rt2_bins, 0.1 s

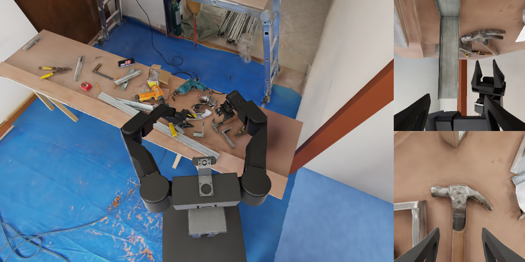R 556 -170 85, -17 38 -91, 91 41 0, 49. L 501 30 147, -12 -87 -49, 99 -14 1, 63. Camera -190 48 1334, 47 -3 -88, -6 -100 0

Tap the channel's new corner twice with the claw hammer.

0 128 128 128 128 128 128 127 128 128 128 128 128 128 91
